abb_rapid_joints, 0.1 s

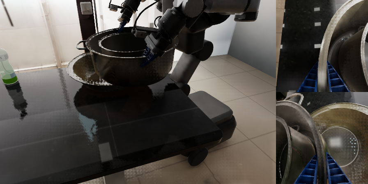R joints -97 -72 73 -133 -64 73 17, 420 -99 304, 61 17 -78, -15 -94 -32, 16. L joints -63 92 -50 -94 -76 -56 -100, 496 332 296, 52 -26 -82, -19 -96 18, 17. Camera 857 947 613, -41 -73 -54, -88 48 1
T_ROB_R: MoveAbsJ [-97.3,-72.5,72.8,-133.0,-63.8,72.9,17.4], vmax, fine, tool0;
T_ROB_R: g_MoveTo 16.4;
T_ROB_L: MoveAbsJ [-63.2,92.0,-50.0,-93.5,-75.9,-55.5,-100.3], vmax, fine, tool0;
T_ROB_L: g_MoveTo 17.1;

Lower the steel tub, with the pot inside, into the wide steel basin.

T_ROB_R: MoveAbsJ [-94.9,-81.2,72.9,-136.2,-64.0,70.9,16.0], vmax, fine, tool0;
T_ROB_R: g_MoveTo 0.0;
T_ROB_L: MoveAbsJ [-69.3,83.1,-50.7,-91.2,-81.8,-58.7,-103.6], vmax, fine, tool0;
T_ROB_L: g_MoveTo 0.0;
